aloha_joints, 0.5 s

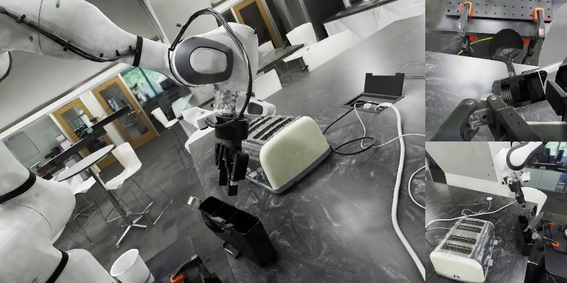R joints -19 7 19 -127 -1 99 -3, 378 6 222, -56 2 -83, -4 100 5, 55. Camera 333 -548 505, 12 95 -30, 83 -26 -49
[-0.327, 0.121, 0.335, -2.209, -0.013, 1.733, -0.049, 0.63]

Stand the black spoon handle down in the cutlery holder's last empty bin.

[-0.330, 0.141, 0.333, -2.181, 0.024, 1.694, -0.076, 0.62]
